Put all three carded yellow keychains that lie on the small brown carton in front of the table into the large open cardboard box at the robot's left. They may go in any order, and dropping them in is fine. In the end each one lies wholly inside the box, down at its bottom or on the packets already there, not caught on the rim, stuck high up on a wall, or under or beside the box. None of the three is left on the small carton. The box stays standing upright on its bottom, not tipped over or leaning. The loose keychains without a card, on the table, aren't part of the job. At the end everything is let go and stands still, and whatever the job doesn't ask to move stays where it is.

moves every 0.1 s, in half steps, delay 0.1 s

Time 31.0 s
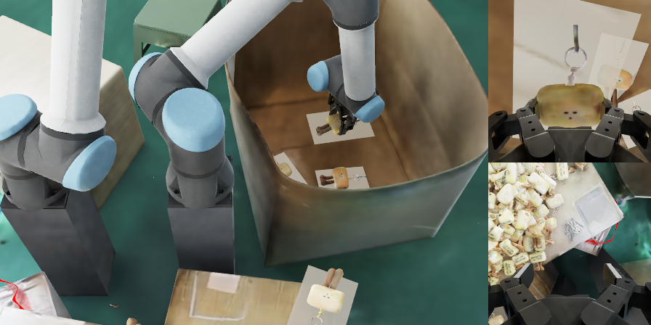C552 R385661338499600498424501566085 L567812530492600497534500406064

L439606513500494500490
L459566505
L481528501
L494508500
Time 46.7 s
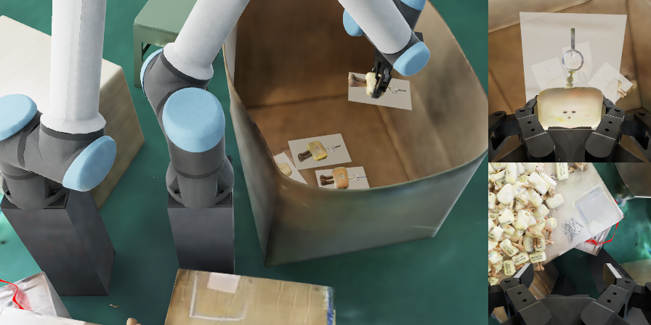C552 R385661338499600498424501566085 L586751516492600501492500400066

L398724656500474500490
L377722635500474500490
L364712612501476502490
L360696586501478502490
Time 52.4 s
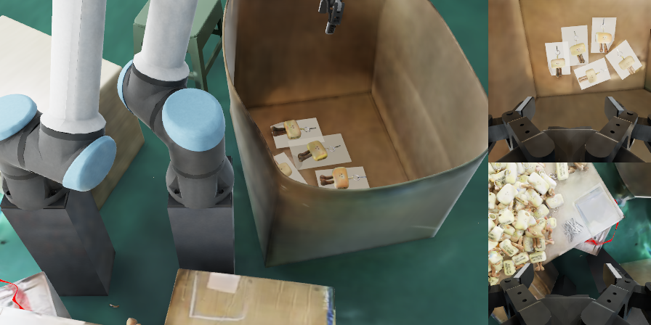C552 R385661338499600498424501566085 L552716541491600499511500401085

hold
hold
hold
hold
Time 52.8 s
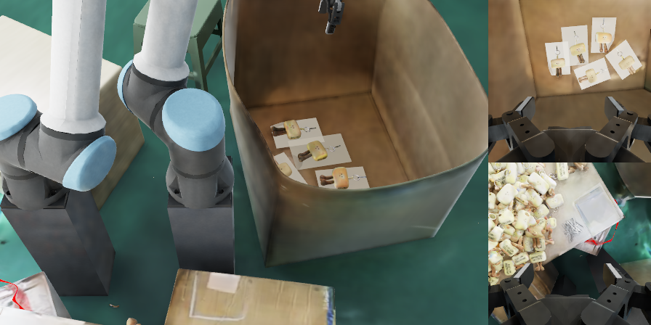C552 R385661338499600498424501566085 L552716541491600499511500401085

done
